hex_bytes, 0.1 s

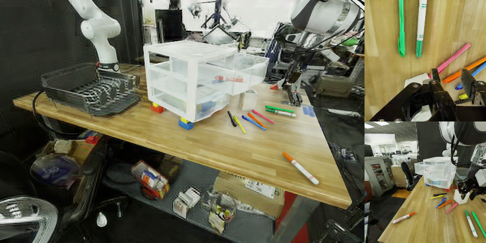R 466 286 751, -16 99 3, -35 -3 -93, 30. Camera 445, 1 54 84, 100 -1 0

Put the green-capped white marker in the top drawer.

8437D987F80280681FA25
